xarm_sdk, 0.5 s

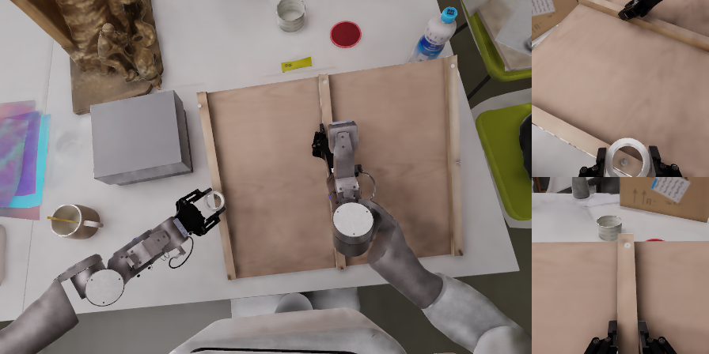R 439 -136 156, 92 0 -40, 0 -100 -1, 20. L 304 137 152, 55 -70 -45, -83 -47 -30, 44. Camera 157 -32 851, 26 7 -96, -10 -99 -9
right.set_servo_cartesian([438.8, -135.8, 156.3, -179.1, -66.5, -1.0])
right.set_gripper_position(247)
left.set_servo_cartesian([304.3, 136.8, 152.0, -146.6, -57.1, -89.8])
left.set_gripper_position(527)

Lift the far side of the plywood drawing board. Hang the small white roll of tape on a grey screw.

right.set_servo_cartesian([438.9, -135.8, 156.4, -179.0, -66.4, -1.0])
right.set_gripper_position(0)
left.set_servo_cartesian([311.0, 137.4, 123.1, -146.7, -57.2, -89.6])
left.set_gripper_position(428)
